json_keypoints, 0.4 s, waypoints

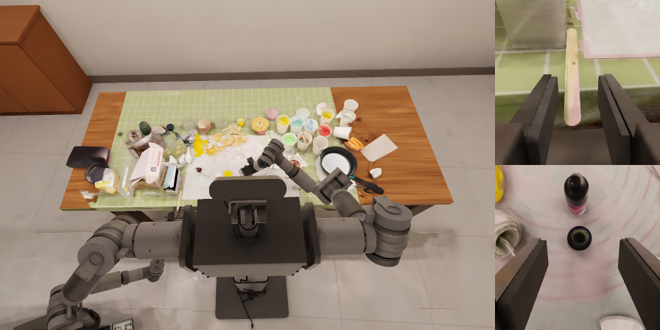R 425 -16 100, 35 17 -92, 45 -89 0, 36. L 257 355 22, 92 -8 -38, -8 -100 1, 20. Camera -170 -6 1255, 48 1 -88, -2 -100 -2
{"right": {"points": [383.0, -36.7, 210.3, 411.9, 8.9, 99.6, 437.2, -40.8, 99.7]}, "left": {"points": [145.8, 364.3, 67.9, 254.9, 335.1, 22.6, 258.1, 375.4, 22.3]}}

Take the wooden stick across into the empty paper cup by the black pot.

{"right": {"points": [383.0, -36.8, 210.1, 411.8, 9.1, 99.3, 437.2, -41.1, 99.5]}, "left": {"points": [151.4, 368.2, 50.0, 260.6, 340.1, 4.3, 263.4, 380.7, 4.1]}}
